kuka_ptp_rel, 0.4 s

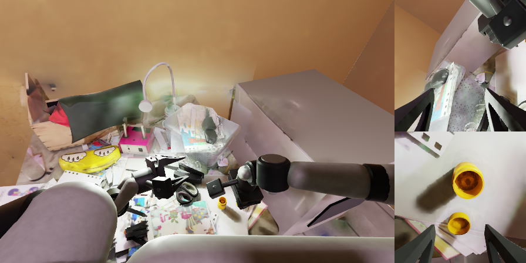R joints -38 46 -78 -124 -29 57 -60, 354 -78 47, 0 3 -100, 98 22 0, 53. L joints 20 78 -13 -132 -17 -30 0, 385 96 161, 48 -86 -17, -59 -18 -79, 55. Torso joints 702. Base. Camera 64 58 618, 72 0 -70, 1 -100 1

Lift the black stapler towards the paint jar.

R: PTP_REL {A1 6.49, A2 4.87, A3 13.65, A4 -5.57, A5 10.59, A6 -2.47, A7 3.44}
R: GRIP(53.0)
L: GRIP(55.5)
